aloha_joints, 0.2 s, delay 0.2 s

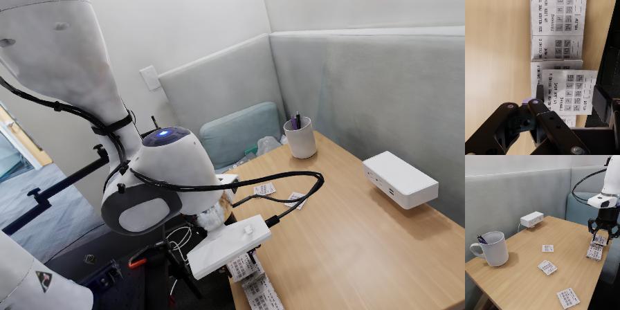R joints -4 28 0 -158 -4 188 -91, 336 -13 48, -2 2 -100, -100 1 2, 54. Camera 379 -370 503, 11 87 -49, 87 -32 -37
[-0.065, 0.492, -0.007, -2.761, -0.070, 3.279, -1.590, 0.61]

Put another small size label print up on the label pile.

[-0.051, 0.522, -0.026, -2.736, -0.072, 3.303, -1.610, 0.43]
